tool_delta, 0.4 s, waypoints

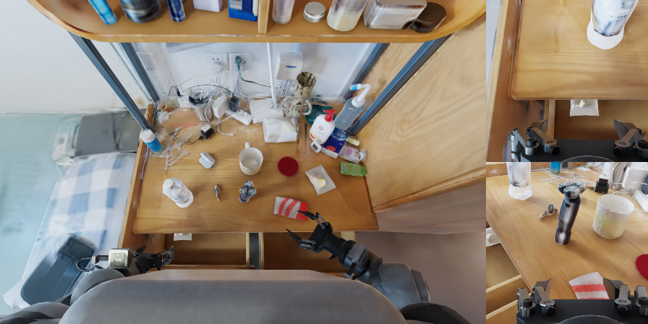R 167 739 97, -59 61 52, 57 -14 81, 70. L -265 761 19, 0 93 37, 100 0 0, 89. Camera 834, 0 93 38, 100 0 0

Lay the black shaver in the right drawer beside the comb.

R595491618501556518501 L500500500500500500501
